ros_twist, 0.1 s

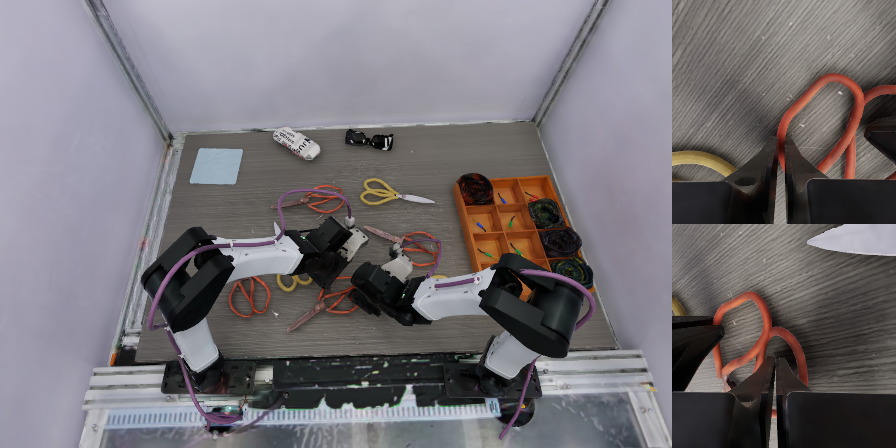R 195 -13 15, 56 32 -76, -36 -74 -57, 0. L 235 45 17, 28 -30 -91, -72 -69 1, 7. Camera -169 -4 955, 51 3 -86, 2 -100 -3

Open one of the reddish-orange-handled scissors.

right_twist: {linear: {x: -0.041, y: -0.026, z: -0.005}, angular: {x: -0.05, y: -0.03, z: -0.09}}
right_gripper: {position: 0.001}
left_twist: {linear: {x: 0.019, y: -0.024, z: 0.062}, angular: {x: -0.09, y: -0.08, z: 0.00}}
left_gripper: {position: 0.000}
